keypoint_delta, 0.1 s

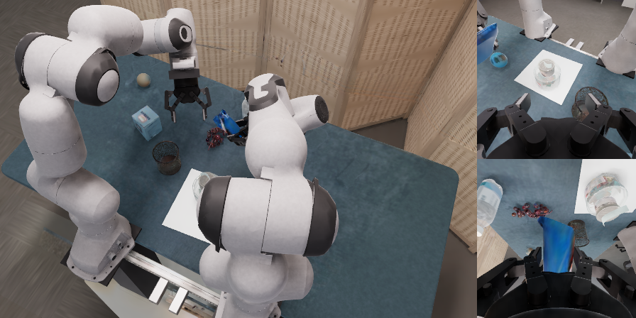R -2 1012 703, -64 71 30, -42 0 -91, 50. L -151 1041 764, 7 68 -73, -99 -2 -11, 85. Camera 1249, 0 86 51, 100 0 0

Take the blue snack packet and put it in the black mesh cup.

R500500500483500463517500536 L493470488551501485538500536
